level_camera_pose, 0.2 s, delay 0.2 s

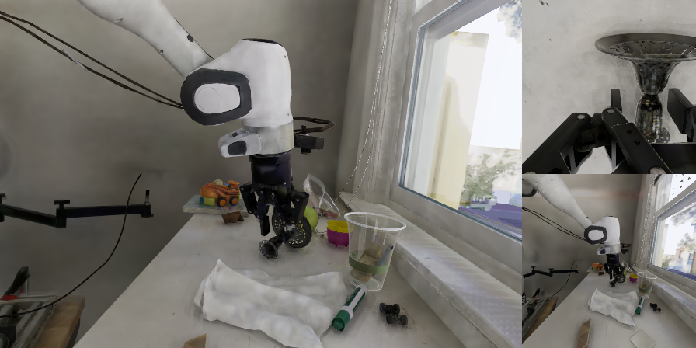R 44 195 606, 15 96 21, 82 -1 -57, 45. Camera 240, 1 14 99, 100 -8 0
R511549402515596521582499443045

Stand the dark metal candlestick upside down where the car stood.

R513551401494599491582500443045
